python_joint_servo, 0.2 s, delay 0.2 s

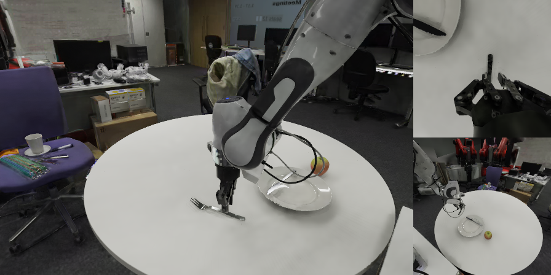R joints 9 30 0 -122 -1 152 -11, 553 96 44, -2 0 -100, -36 93 1, 35. Camera 179 568 566, 63 -64 -43, -72 -70 0
arm.servo_j([0.161, 0.529, 0.007, -2.135, -0.019, 2.652, -0.186])
arm.gripper.move(0.035)

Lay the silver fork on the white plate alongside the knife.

arm.servo_j([0.155, 0.591, 0.007, -2.115, -0.026, 2.713, -0.203])
